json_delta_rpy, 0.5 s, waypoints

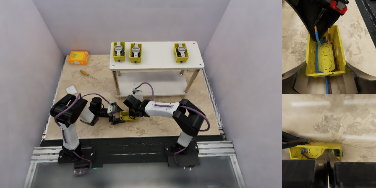R 240 -25 45, 51 17 -84, -5 -97 -23, 0. L 219 35 31, -7 -98 -18, -100 7 2, 60. Camera -166 -26 983, 50 -6 -87, -7 -100 3

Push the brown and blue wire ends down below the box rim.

{"right": {"position": {"x": -29.9, "y": 14.2, "z": 19.0}, "rotation": {"roll": 12.1, "pitch": 16.9, "yaw": 9.9}}, "left": {"grip": 0.23}}
